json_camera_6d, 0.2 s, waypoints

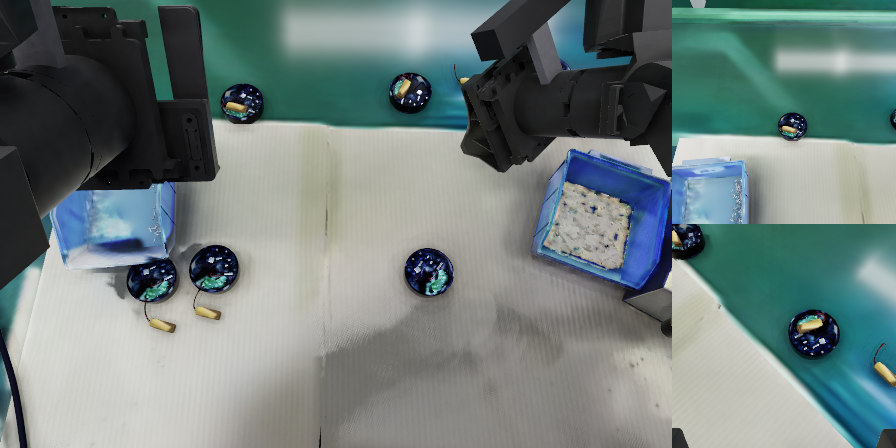R 165 -97 532, -48 -20 85, 72 -65 25, 36. L -139 -66 355, -2 -47 88, 100 -2 1, 74. Camera 537, 0 -35 -94
{"right": {"position": [0.165, -0.097, 0.532], "rotation": [-0.503, -0.736, -0.454, 0.719, -0.648, 0.253], "gripper": 0.036}, "left": {"position": [-0.139, -0.066, 0.355], "rotation": [-0.013, -0.884, -0.468, 1.000, -0.019, 0.008], "gripper": 0.074}}

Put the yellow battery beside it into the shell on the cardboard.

{"right": {"position": [0.218, -0.156, 0.559], "rotation": [-0.512, -0.714, -0.478, 0.695, -0.671, 0.258], "gripper": 0.039}, "left": {"position": [-0.139, -0.066, 0.355], "rotation": [-0.013, -0.884, -0.466, 1.000, -0.019, 0.008], "gripper": 0.074}}
